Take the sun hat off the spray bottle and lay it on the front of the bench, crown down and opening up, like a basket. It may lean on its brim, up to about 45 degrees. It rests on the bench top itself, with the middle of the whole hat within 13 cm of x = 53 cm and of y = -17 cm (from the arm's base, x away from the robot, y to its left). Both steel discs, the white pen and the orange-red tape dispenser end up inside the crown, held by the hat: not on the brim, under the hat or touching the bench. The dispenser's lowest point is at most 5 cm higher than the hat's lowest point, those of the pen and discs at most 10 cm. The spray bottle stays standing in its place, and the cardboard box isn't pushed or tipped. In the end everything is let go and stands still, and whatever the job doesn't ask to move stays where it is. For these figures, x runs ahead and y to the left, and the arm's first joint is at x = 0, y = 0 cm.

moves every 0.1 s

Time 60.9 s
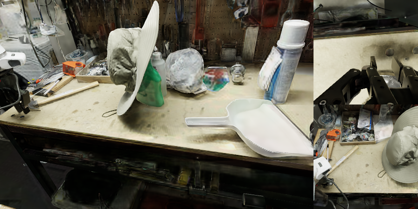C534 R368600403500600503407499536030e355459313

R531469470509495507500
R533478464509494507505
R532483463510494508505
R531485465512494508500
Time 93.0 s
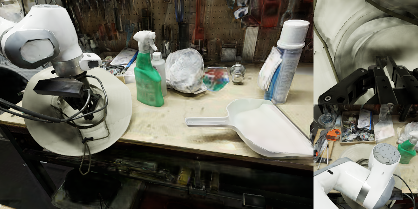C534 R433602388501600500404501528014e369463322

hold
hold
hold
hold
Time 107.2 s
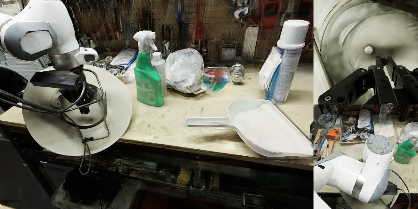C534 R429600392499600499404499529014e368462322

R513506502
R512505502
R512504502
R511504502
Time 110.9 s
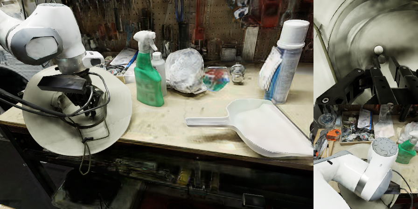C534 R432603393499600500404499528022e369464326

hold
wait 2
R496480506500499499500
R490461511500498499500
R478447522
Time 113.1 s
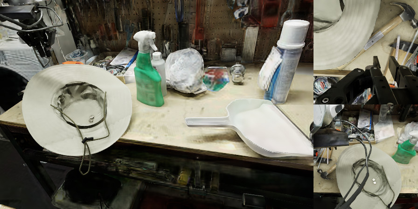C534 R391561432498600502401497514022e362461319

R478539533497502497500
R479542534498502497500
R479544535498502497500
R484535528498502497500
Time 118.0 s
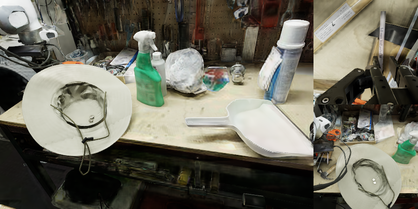C534 R374596451499600499401499513022e352473348

R500512501
R500513504
R501514505
R501514506
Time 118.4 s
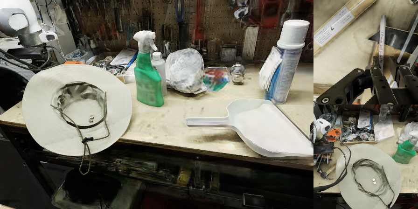C534 R374597450499600499401500513022e352474349

R501515507
R501515507
R500513508
R500511508
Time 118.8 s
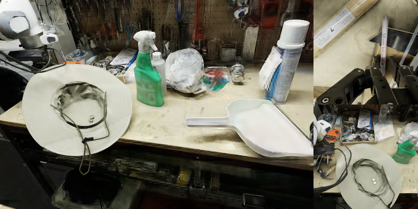C534 R375599450500600499401500513022e352474349

R499510508
R499509508
R499508508501499500479
R499507507501499500479
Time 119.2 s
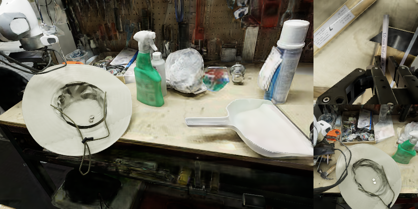C534 R374601450501600499401501513014e352475350

R500505506501499501481
R500502505500499501490
R501501504500499501493
R502501502500500500493
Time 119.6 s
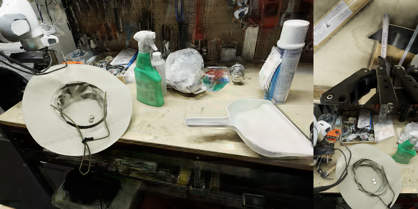C534 R374601451500600500401500512007e352475351

R502501501500500500493
hold
hold
hold
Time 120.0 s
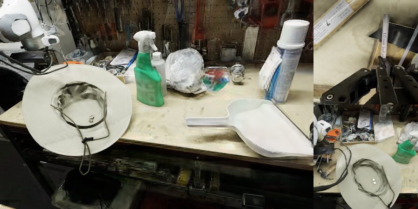C534 R374601452500600500401500512007e352475351

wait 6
R504479495
R507458491499499500493
R513439483499496500493
R517423475499494500493
R513435475500495500493
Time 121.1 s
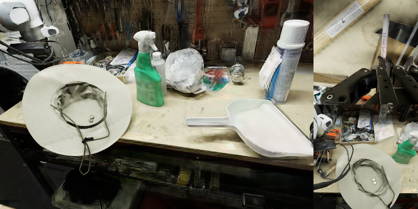C534 R378590451500600500400500510007e354472346

R515435469500494500493
R516437463499492500493
R519433458498491499493
R520428456499490500493
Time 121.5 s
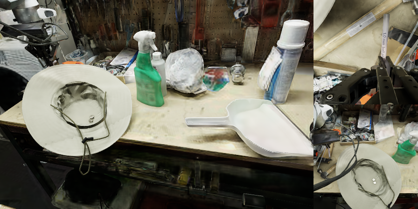C534 R384573445500600500400500503007e357466335

R521427455499490500493
R521430453500490500493
R523444452499490500493
R525458450499489500493
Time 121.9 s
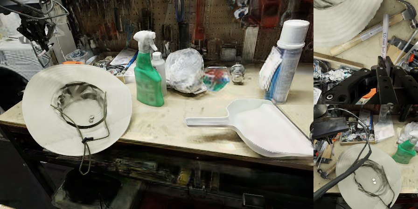C534 R392555436500600501400500493007e361462323

R518475459499492499493
R519491459499491499493
R520502457499490499493
R518506460499491499493
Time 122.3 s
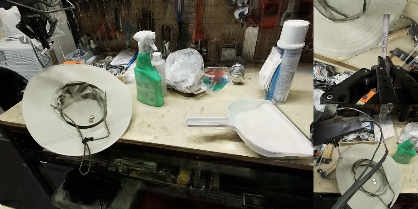C534 R397552428500600500401500485007e363460316

R520511459500491500493
R521514460501490500493
R522518460502490499493
R523521459502489499493
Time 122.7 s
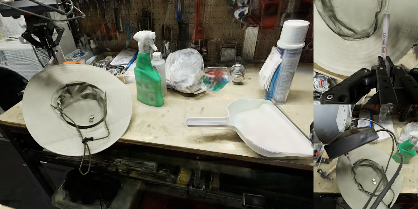C534 R406558417499600498403499476007e365460311

R522522459502489499493
R521521460503489500493
R521522461503489500493
R520522462503489500493
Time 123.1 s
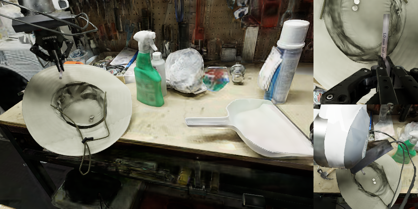C534 R413566409499600498405499468007e366459307

R519522463503489499493
R516527467503489499493
R513531470503489500493
R509530475502490500493
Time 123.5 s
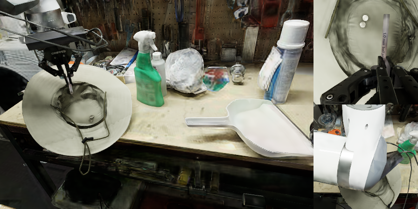C534 R421576398499600499409499458007e368460305

R505534481502491500493
R503538487501492499493
R501541491501493499493
R499531495501495500493
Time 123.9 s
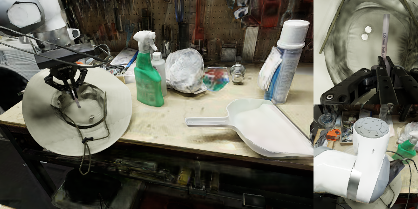C534 R424586394501600499413500451007e368460308

R496527499501496501493
R495523501502497501493
R493521503502497501493
R493519502502497501493
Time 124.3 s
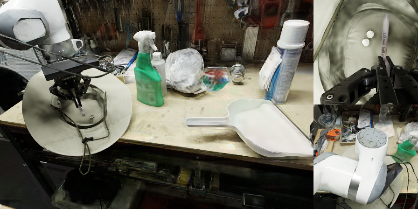C534 R424594393501600498414500448007e368461314

R493516502
R493513502
R493511502
R493510502
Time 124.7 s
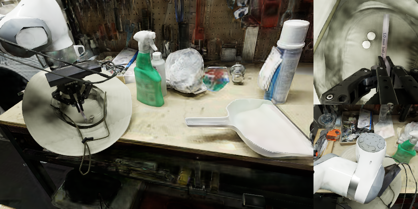C534 R424598393501600498415500447007e368462319

R493509502502498501493
R493509501
R493505501
R492503501
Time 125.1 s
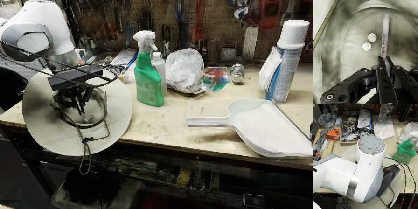C534 R425601393501600498416499446007e368462321

R492500502
R492499502
R492498502
R492498502
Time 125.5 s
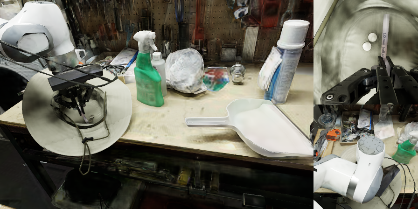C534 R424601394501600498416500446007e367462322

R492498501
R493498500
R495497500
R497496500
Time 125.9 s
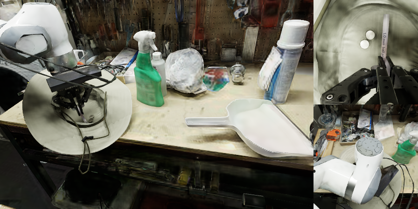C534 R423601394500600499416500446007e367462321

R498496500
R499497499
hold
hold
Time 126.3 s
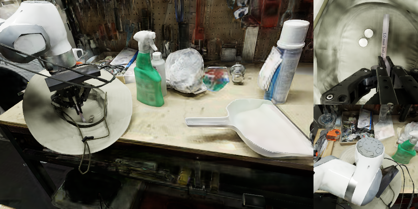C534 R422600394500600501416500446007e368462320

hold
hold
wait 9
R501501500499500499516
R501501500499500499516
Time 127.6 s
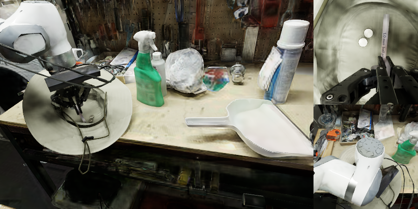C534 R422600394500600501416500446012e368462320

R501501500499500499515
R501501500499500500507
hold
hold
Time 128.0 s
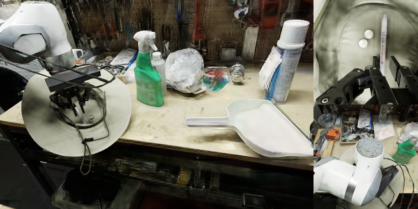C534 R422601393500600500416500445023e368462320

hold
hold
hold
hold
hold
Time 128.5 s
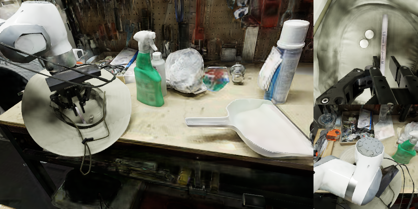C534 R423601394500600500416500445023e368462320

R498479506
R495459512501500500500
R490445525502497499500
R484437535504494500500
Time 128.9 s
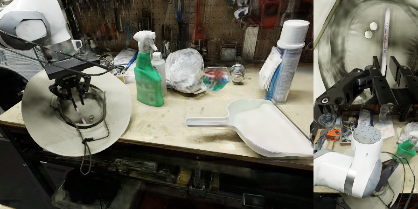C534 R423592398501600499418500443023e367461317

R480438542504492500500
R478442545503490500500
R478446547503489499500
R479449548502489498500
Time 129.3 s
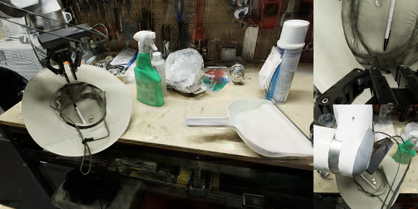C534 R417574412501600502423503436023e367460313

R480458546502488498505
R483466544502488499505
R487478538501489499500
R487489540501489499509
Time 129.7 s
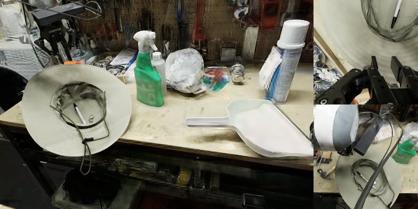C534 R413563424504600505431506428029e365461316

R485497545501488500509
R485501543501489500507
R484508545501488500515
R484513546501488500515
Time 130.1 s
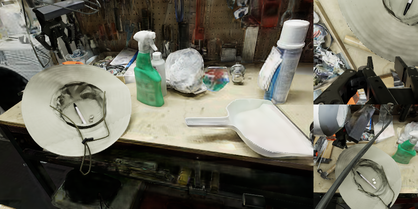C534 R409563435504600506439507421044e362462325

R484515547502487500513
R485517550503487499519
R486518552503487499515
R487518553504487498513
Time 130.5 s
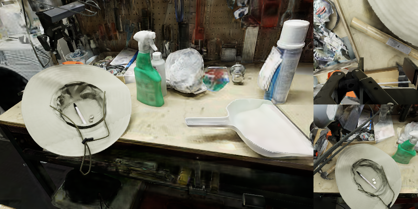C534 R403567447503600506449507414065e359466336

R488519554505487498517
R488520554505487498513
R490520553505487499511
R491522553505488499509
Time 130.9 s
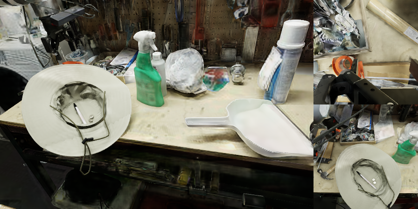C534 R399572458504600508459509409081e357471345

R492524552505489499507
R492524550505490499506
R495518540504493499500
R496516535504494499500
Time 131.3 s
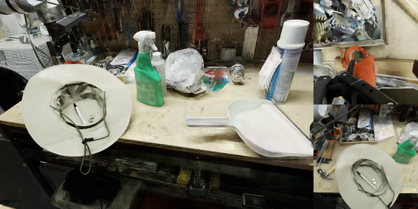C534 R396580470504599510468511406088e356479355

R497513531505495500500
R497511529505496500500
R498510526505496501500
R498509524504497500500
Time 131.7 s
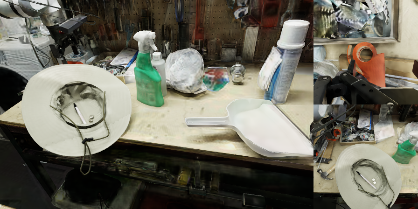C534 R394584475504599510472511405088e356483359

R498507521504497500500
R498506520504497500500
R498506519504497501500
R498506519504497501500
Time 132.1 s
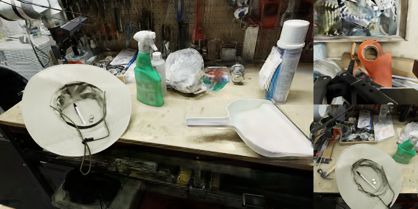C534 R394586478505599511474511404088e356485362

R498505518504498501500
R499503515504498501500
R499501513504499501500
R499500511504499501500
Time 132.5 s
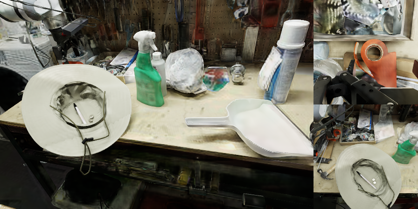C534 R393587479505599511474512404088e356487363

R500499510504499501500
R499499510504499501500
R499499510504499501500
R500499508503499501500
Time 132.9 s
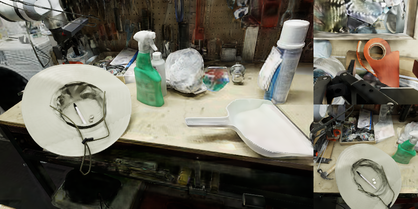C534 R393587481504599513475513404088e356487363

R500500506
R500500503
R500500502
hold
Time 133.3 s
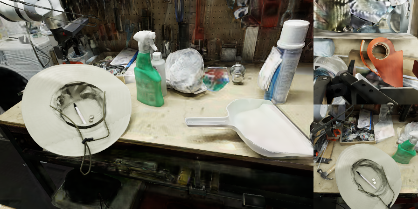C534 R393587482503599514475515404088e356488364

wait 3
R500505500
R501509500
R501518502
R501524503
R501521503
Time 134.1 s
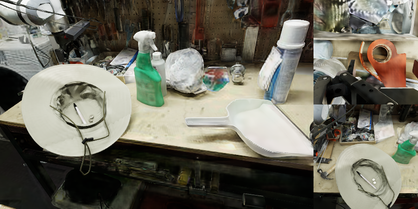C534 R393591482503599514475514404088e356489365

R501520503
R501517503
R501515503
R501511503
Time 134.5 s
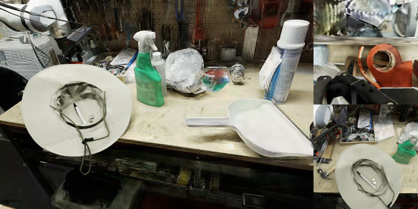C534 R394597483503599514475514404088e357492367

R501510503
R500509503
R500508503
R500507502
